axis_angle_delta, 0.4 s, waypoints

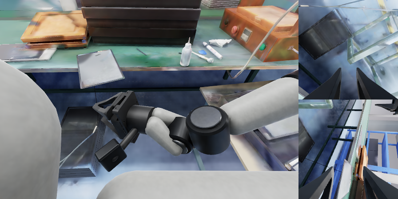R 286 173 64, 37 89 -26, 10 24 97, 41. L 330 542 102, 0 0 -100, -87 49 0, 21. Base. Camera 63 60 341, 70 0 -72, 0 -100 0

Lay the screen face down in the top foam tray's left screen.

right position: 0.0 0.0 0.0; rotation: 0.91 0.41 0.07 0.1; gripper: 4.0
left position: 0.0 0.0 0.0; rotation: 0.43 -0.27 0.86 0.1; gripper: 2.0
base: 1.9 0.5 -1.2
